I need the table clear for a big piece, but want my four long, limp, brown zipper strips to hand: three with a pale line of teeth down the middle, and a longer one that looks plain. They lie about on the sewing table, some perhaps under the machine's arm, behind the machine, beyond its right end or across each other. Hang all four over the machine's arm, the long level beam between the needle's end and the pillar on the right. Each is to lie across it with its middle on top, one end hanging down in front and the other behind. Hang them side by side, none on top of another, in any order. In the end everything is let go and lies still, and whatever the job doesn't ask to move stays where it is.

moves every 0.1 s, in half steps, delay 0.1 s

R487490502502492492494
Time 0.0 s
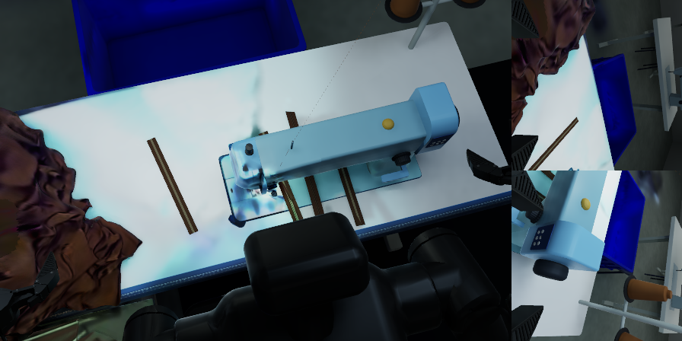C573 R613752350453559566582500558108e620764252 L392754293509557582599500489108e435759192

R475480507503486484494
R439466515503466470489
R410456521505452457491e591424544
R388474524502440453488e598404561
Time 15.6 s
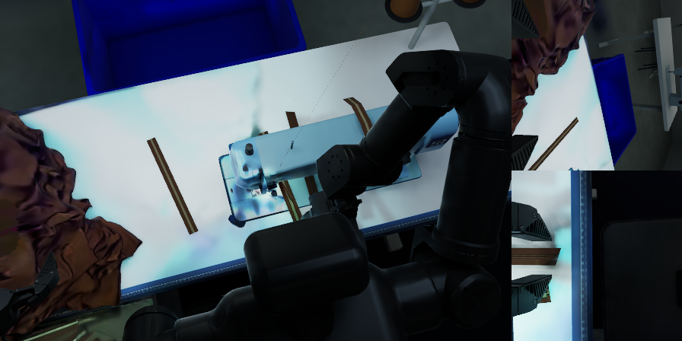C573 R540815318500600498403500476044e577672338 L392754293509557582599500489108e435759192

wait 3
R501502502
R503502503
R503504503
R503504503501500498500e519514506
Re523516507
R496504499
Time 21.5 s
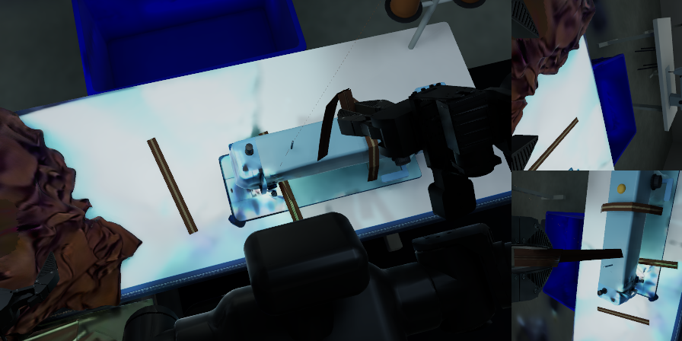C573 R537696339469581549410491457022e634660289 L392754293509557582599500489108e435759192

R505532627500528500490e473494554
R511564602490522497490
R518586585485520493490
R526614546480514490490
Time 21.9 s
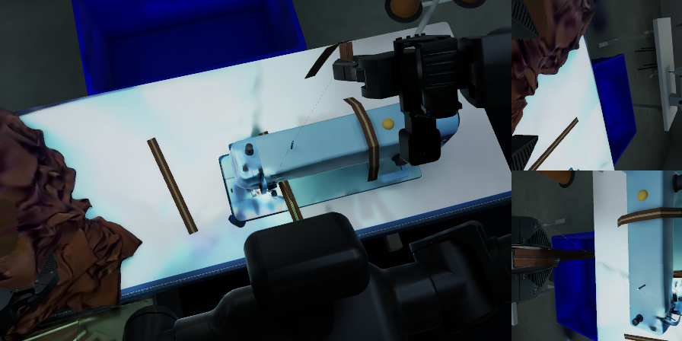C573 R539704363479582553404492474022e629659297 L392754293509557582599500489108e435759192

R530630511475508486490
R533626474471502487490
R533616454471500487490e513540531
R530592430472496489490e521544519
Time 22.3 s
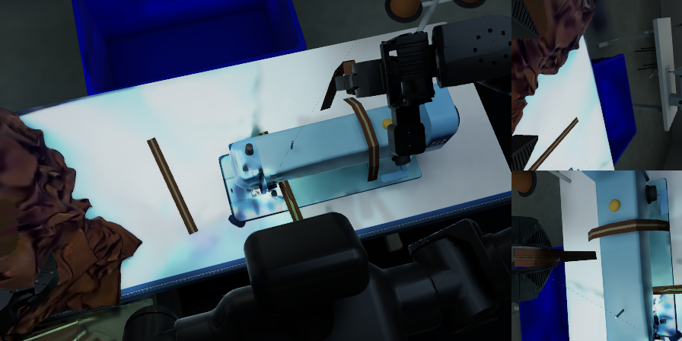C573 R544725365488590541402496480022e628661304 L392754293509557582599500489108e435759192

R524572415473492492490
R524554415477494493490
R523546417479496494490
R523538419479496494490
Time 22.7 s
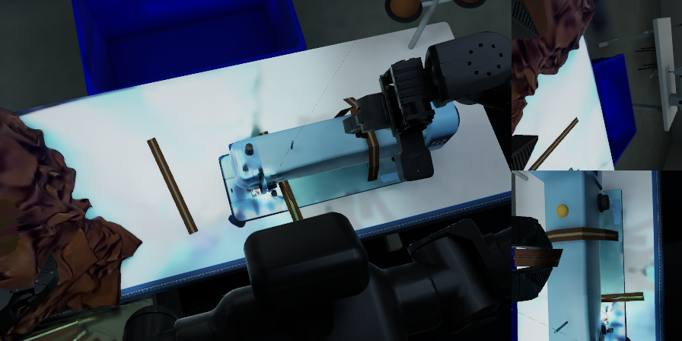C573 R551742347494597522403499477022e632669306 L392754293509557582599500489108e435759192

R521534418476496495490
R520532422478498495490e521536498
R521532425480498496490e521540498
R514540433482498497490
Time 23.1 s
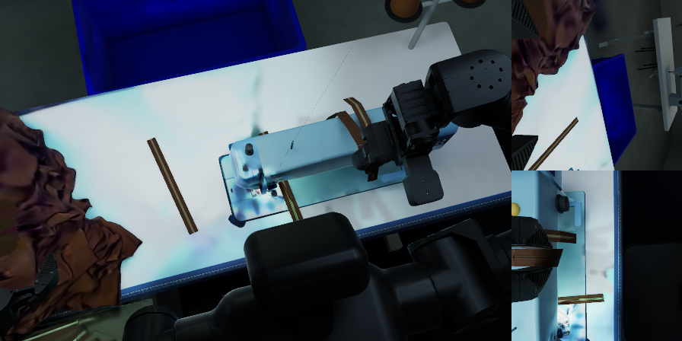C573 R556749331498600506403500475022e636675305 L392754293509557582599500489108e435759192

R513548445485500495490
R510550461489500496490
R506546473490500499490
R503532484494500500490
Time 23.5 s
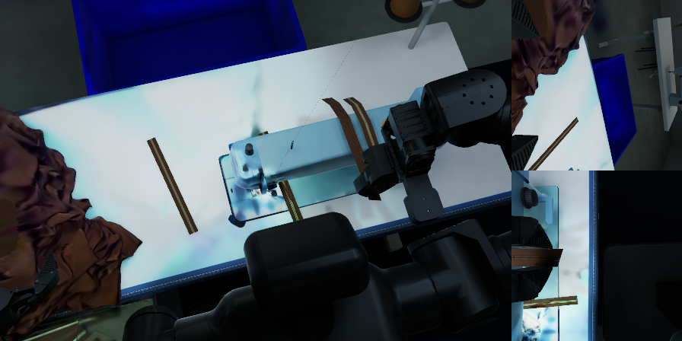C573 R558758322501600497403500474022e638680305 L392754293509557582599500489108e435759192

R500522492
R499510496
R499504498
R501502498
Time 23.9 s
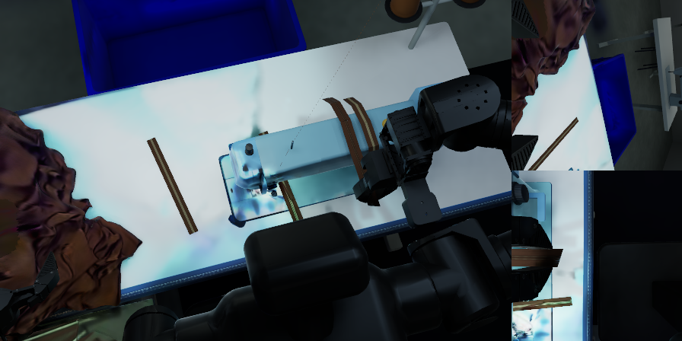C573 R558762320501600495403499474022e638681306 L392754293509557582599500489108e435759192

hold
hold
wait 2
R500500500500500500514
R500502500500500500512
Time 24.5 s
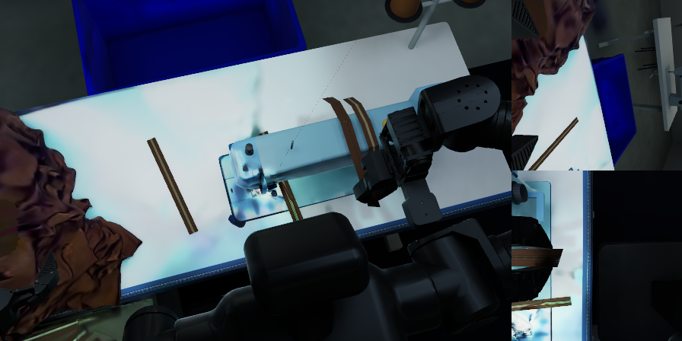C573 R558762320500600495403499474023e638682306 L392754293509557582599500489108e435759192

R500500500500500500510
hold
R498482499499500498500
R496464499497502497500
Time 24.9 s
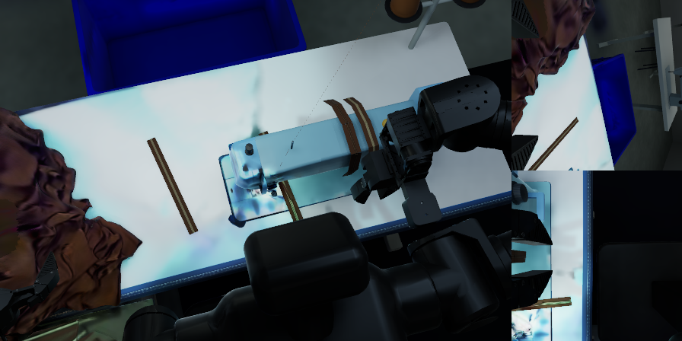C573 R558761320501600494403499474033e638680306 L392754293509557582599500489108e435759192

R485452502497512495500
R471448499496520493500
R453490496494532492500
R442534493495542490500
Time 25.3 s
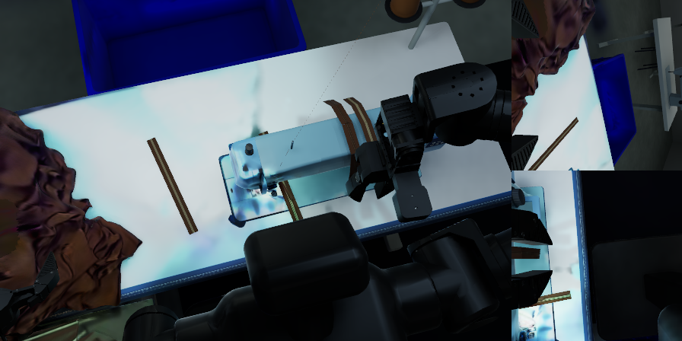C573 R553753319503599490401501486033e632671307 L392754293509557582599500489108e435759192

R444564485496542493500
R446576486499538496500e423464548
R455582490506532500500
R459586496514526502500
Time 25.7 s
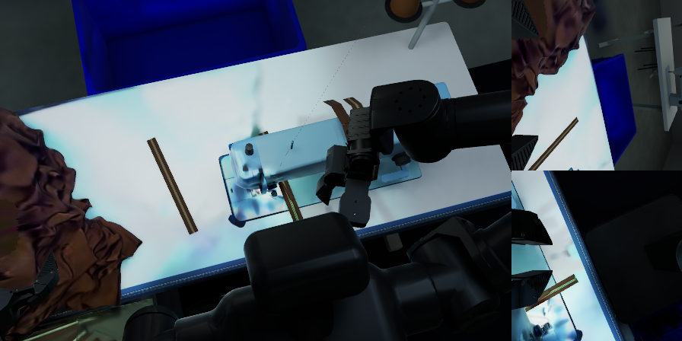C573 R540765318501599489402503518033e617660314 L392754293509557582599500489108e435759192

R470596495522502505507
R479606494527480506507
R488608486524458505508e397526569
R495608484520444502505e386538566
